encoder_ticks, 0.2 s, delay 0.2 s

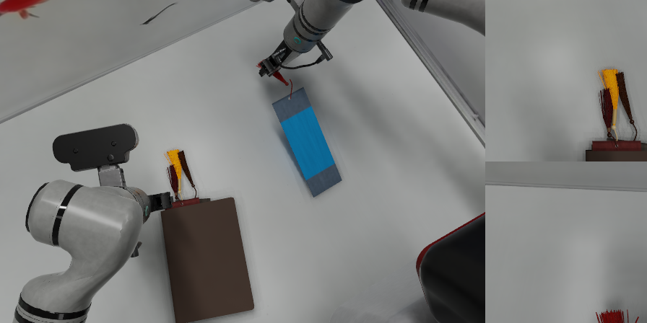R joints 79 97 -133 -37 81 66 25, 487 -70 95, 21 17 -96, 16 -98 -14, 9. L joints -35 -75 104 104 115 94 -208, 351 250 137, 21 -7 -97, -31 -95 0, 21. Camera 169 172 806, 24 -13 -96, -48 -88 0
2951,3153,539,1622,2972,2799,2337,9,1649,1192,3232,3228,3362,3120,-315,21

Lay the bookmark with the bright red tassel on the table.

2921,3176,519,1618,2934,2728,2359,0,1636,1166,3256,3213,3383,3114,-328,22
